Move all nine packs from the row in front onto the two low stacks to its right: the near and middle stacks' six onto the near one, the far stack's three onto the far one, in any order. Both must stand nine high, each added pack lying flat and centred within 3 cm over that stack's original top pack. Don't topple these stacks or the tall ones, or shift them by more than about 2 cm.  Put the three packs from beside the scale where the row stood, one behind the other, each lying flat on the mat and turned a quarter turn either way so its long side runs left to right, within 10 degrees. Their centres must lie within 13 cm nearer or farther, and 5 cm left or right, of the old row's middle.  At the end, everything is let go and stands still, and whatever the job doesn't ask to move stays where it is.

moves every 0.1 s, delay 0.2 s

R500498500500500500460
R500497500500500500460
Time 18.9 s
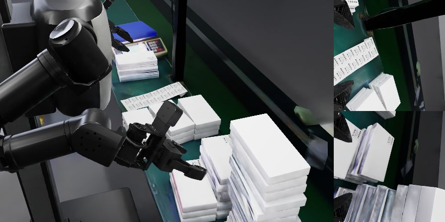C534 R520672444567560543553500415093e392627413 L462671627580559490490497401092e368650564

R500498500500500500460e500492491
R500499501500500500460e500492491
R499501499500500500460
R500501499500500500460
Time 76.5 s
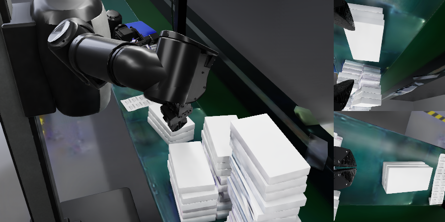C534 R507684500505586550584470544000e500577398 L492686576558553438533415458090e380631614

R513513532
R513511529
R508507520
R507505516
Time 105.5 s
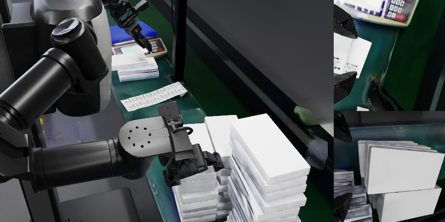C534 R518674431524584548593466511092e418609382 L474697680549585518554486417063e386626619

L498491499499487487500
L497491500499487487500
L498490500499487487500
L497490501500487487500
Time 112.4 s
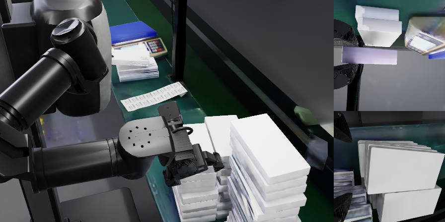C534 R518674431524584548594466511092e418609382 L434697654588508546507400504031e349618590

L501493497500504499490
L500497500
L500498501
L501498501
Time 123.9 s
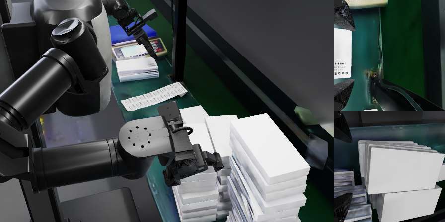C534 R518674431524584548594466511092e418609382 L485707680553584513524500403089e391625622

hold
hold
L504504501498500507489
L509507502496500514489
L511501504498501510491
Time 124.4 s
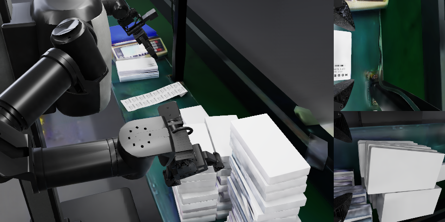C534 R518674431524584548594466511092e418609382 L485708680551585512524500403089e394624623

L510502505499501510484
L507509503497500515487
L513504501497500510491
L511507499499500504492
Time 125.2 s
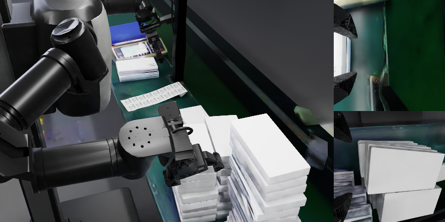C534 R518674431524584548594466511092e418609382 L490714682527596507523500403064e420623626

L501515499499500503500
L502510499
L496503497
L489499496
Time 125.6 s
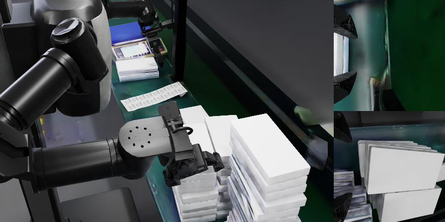C534 R518674431524584548594466511092e418609382 L490720682524597506524500403063e424624625

L484498498
L484498498
L483499497
L483499497
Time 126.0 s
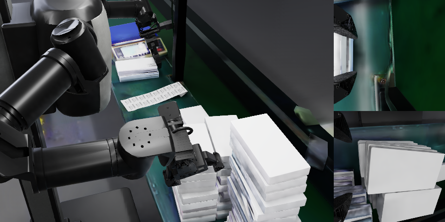C534 R518674431524584548594466511092e418609382 L487720680524597505523500403063e420624625

L483499497
L484499498
L483500497
L483499497
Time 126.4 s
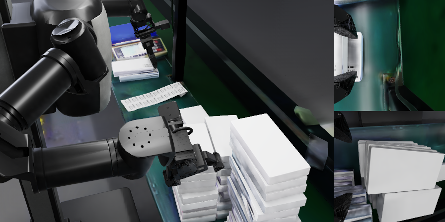C534 R518674431524584548594466511092e418609382 L482719678525597506523500403063e412623626

L482499497
L482499497
L482499497
L483499497
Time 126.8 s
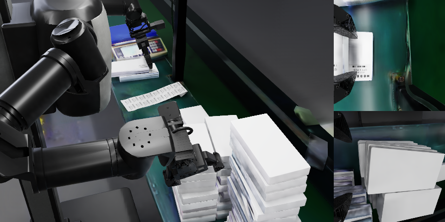C534 R518674431524584548594466511092e418609382 L477719677525597505523500403063e407622627

L484499498
L485499498
L491494499500499500500
L497487501500497498500
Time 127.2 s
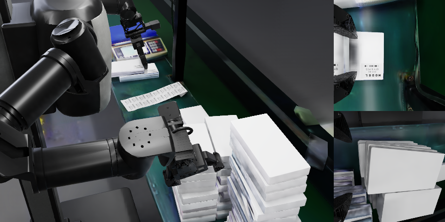C534 R518674431524584548594466511092e418609382 L470718675524597505524500403063e400620627

L500484503501497497500
L500484503501497497500
L500486501500497498500
L500488501500493494500
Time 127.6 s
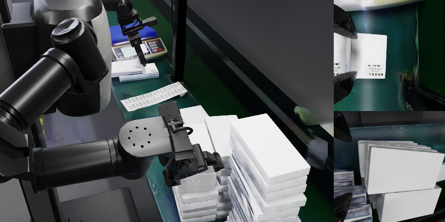C534 R518674431524584548594466511092e418609382 L469714674527596506527499404063e395618626

L499490500500489489500
L495492499499487488500
L496491500499487488500
L498490500499487487500
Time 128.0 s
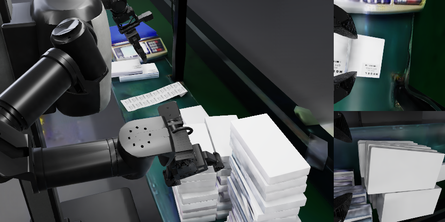C534 R518674431524584548594466511092e418609382 L469709675535593509535496406063e390620624

L497491499499487487500
L497492500499487488500
L498491501499487488500
L498490501499487487500
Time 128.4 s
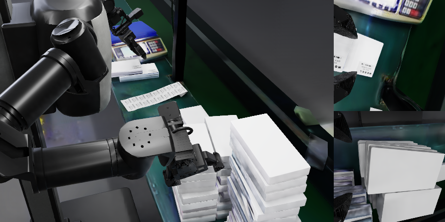C534 R518674431524584548594466511092e418609382 L468705674550585516552486416063e380632613

L497491500499487487500
L497491500499487488500
L497491500500487488500
L498490500500487487500
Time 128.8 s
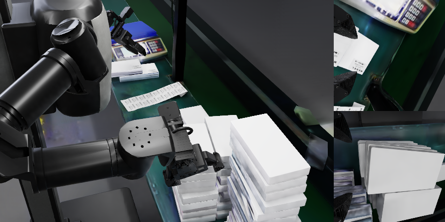C534 R518674431524584548594466511092e418609382 L467701674560576525563474427063e377641601

L498491499499487487500
L499495500499492493500
L500498500500498498500
L501498501
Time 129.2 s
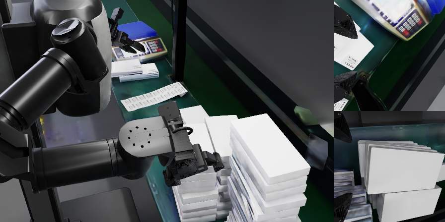C534 R518674431524584548594466511092e418609382 L466698674567566535569463438063e376648589

hold
hold
hold
L501500497499500499500e499500499
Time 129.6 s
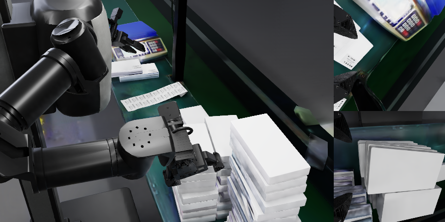C534 R518674431524584548594466511092e418609382 L466698674567564536570462439063e376649588

L507502488497502496500e496498498
L514504476494505493500e491496497
L517508462490507490500e487493496
L517508454487507488500e483491495
L514508449484506486500e480488495
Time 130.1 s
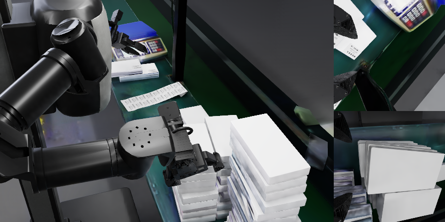C534 R518674431524584548594466511092e418609382 L470697669573561531565455439063e374649587

L509506447482505484500e478485494
L500505449480502484500e476483493
L490505456479498484500e475480493
L480505467479494484500e475478493
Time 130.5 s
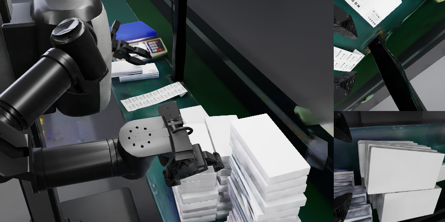C534 R518674431524584548594466511092e418609382 L478697647589544510543425449063e365643585

L469509478479489487500e476476493
L458513489480485489500e477475493
L448518498482482492500e479474494
L438524505484480496500e481473495
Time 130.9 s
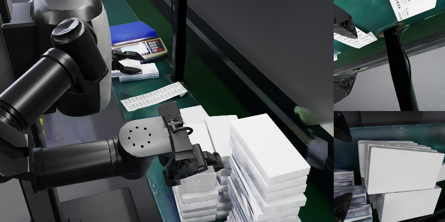C534 R518674431524584548594466511092e418609382 L469696636597522512524405480063e356634582

L430526509488479498500e483474495
L425527510491479501500e485475496
L425526508493481504500e487476496
L430522506495483505500e490479497
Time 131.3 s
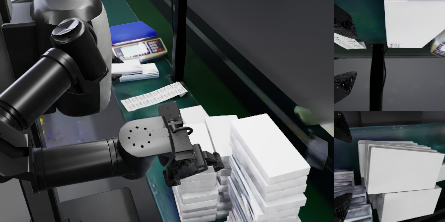C534 R518674431524584548594466511092e418609382 L444703641591518538517402506063e348624579

L439517504497486505500e492482498
L454512500498490505500e494487498
L472507500499494504500e497492499
L490503499e499497500
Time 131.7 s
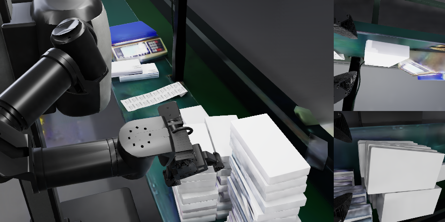C534 R518674431524584548594466511092e418609382 L419710644579525556519403515063e344616578

hold
hold
hold
hold
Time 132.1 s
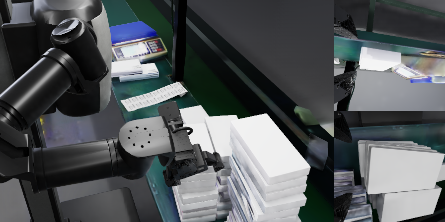C534 R518674431524584548594466511092e418609382 L412712644575528560522404517063e344615578

L504503504502498497500
L507506507505496495500
L509509508505495494500
L506507505503497496500
L506506506503497497500
L507506508504496496500
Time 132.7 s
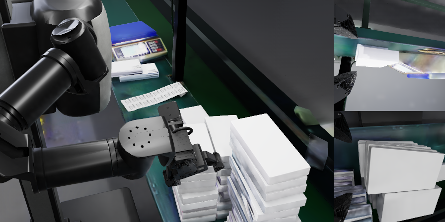C534 R518674431524584548594466511092e418609382 L415714647574519564515402513063e346622576

L510507508504496495500
L509506508503497496500
L509505509502498497495
L510503509502499498495
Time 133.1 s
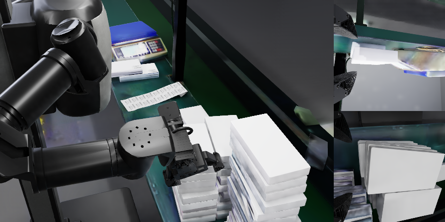C534 R518674431524584548594466511092e418609382 L418715650572512568509401508063e350629576

L509502508502500498500
L509501509501500498495
L510501510501500498500
L510501508
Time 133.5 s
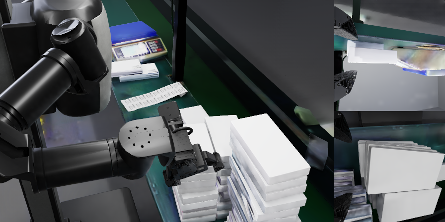C534 R518674431524584548594466511092e418609382 L421717654571507570505400505058e354634577

L506501504501500499461
L502501502500500500462
L501501501500500500472
L501501501500500500487
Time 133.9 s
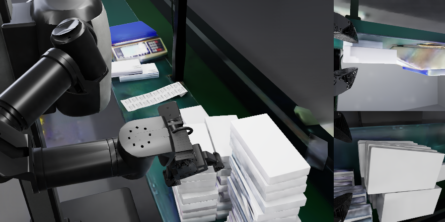C534 R518674431524584548594466511092e418609382 L424717656571505570503400503039e356636578

L501501501500500500487
L500500500499501501487
L501494498499504501490
L501489496499506501490
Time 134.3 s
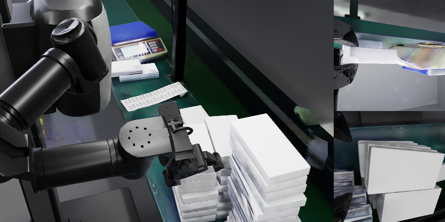C534 R518674431524584548594466511092e418609382 L425716657571505570503400503031e356636579

L501487496499507501490
L501486497499507501490
L501486498500507501490
L502487495500508501490
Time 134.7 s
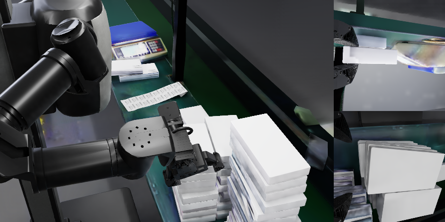C534 R518674431524584548594466511092e418609382 L425713655576507564505400505030e353631581

L503487492500509501490
L503487492500510500490
L503489493500509500490
L502490494500508501490
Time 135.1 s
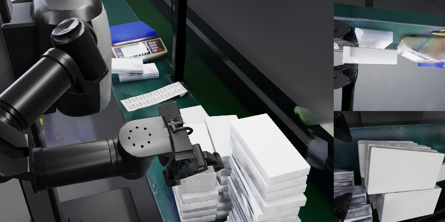C534 R518674431524584548594466511092e418609382 L426708652584508554507400505030e351625585

L503488492500509501490
L504487491500510500490
L503489492500509500490
L501495497500504500490
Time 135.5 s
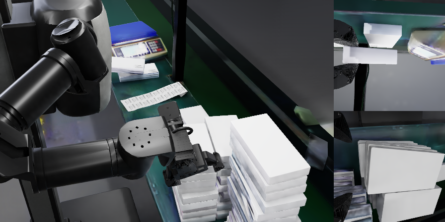C534 R518674431524584548594466511092e418609382 L427704649589509545508400504030e351621589

L499498500
hold
hold
L508500495499502499490e501502501
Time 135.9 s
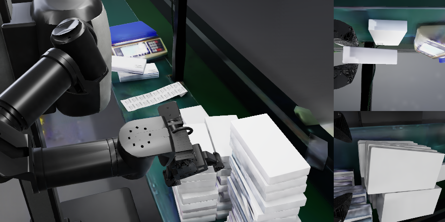C534 R518674431524584548594466511092e418609382 L428702647592509538508400504030e351618592

L528504478497509498490e506509502
L556509455495517496490e513520505
L577508436494524494490e520528508
L587505419495531494490e527532510
L586500410498535495490e533533512
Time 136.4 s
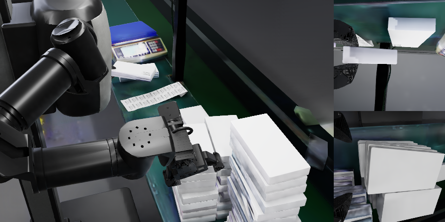C534 R518674431524584548594466511092e418609382 L438704638596509526507400506030e353622593

L579497408501536496490e538532513
L566496412505536497490e541529514
L551498422508535498490e542524514
L538501437511531499490e540519514
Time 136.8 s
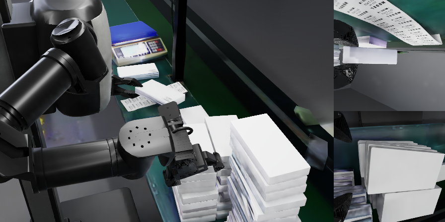C534 R518674431524584548594466511092e418609382 L474707596595505469507400505030e367636598

L527503455512525499490e535513512
L518503470510519500490e527508510
L511502484506511500490e517504506
L506499495503504499490e507501503
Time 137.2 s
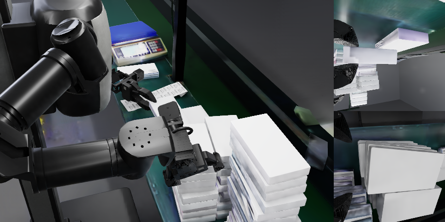C534 R518674431524584548594466511092e418609382 L487709572574513434506401487030e382643603

hold
hold
hold
hold
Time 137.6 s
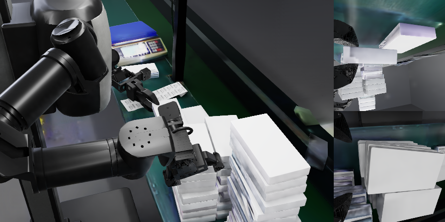C534 R518674431524584548594466511092e418609382 L489709569570515430504402483030e386644604

L501506500
L501512501
L502511501499500500490
L503511500
L504512500499501500490
L504510500
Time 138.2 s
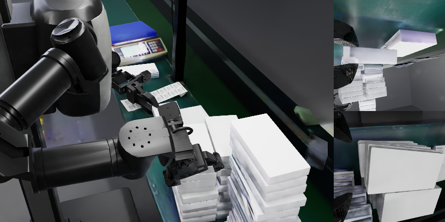C534 R518674431524584548594466511092e418609382 L489714569570516430504402483030e388645604

L504502499500500500514
L502498498500500501506
L501498498503499506518
L500502500507499511514
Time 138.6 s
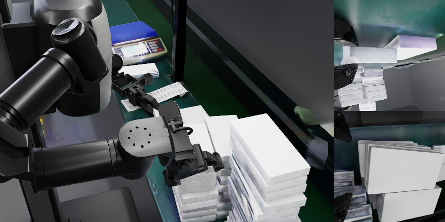C534 R518674431524584548594466511092e418609382 L490717569569516429505402483034e390647603

L499502501509499513517
L499504503510498515511
L497504504511498515511
L496504505511499515507
